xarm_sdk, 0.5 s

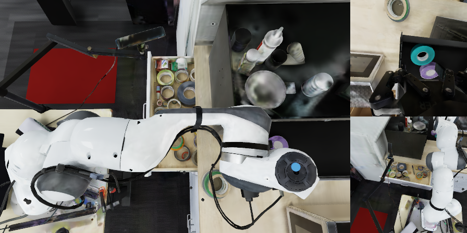R 789 35 390, 28 5 -96, -12 99 2, 72. Camera 481 37 1091, 0 22 -97, 100 -1 0
arm.set_servo_cartesian([789.4, 35.4, 389.7, 179.0, 16.5, -173.5])
arm.set_gripper_position(728)

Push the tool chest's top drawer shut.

arm.set_servo_cartesian([791.3, -9.3, 397.1, 174.9, 28.1, -156.1])
arm.set_gripper_position(48)
